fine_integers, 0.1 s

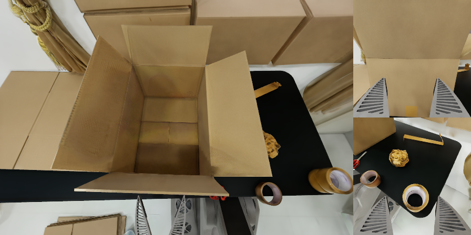R 296 -388 171, 46 34 -82, 59 -81 0, 119. L 275 284 202, 99 1 -15, 1 -100 0, 120. Camera 321 238 698, 40 0 -91, 0 -100 0
29573,-38760,17127,-26872,-8788,-8454,11860,27517,28422,20189,-23742,-137,-20474,12000

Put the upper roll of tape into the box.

29544,-39365,15913,-26989,-8791,-8168,11981,27516,28399,20178,-23723,-117,-20477,11968
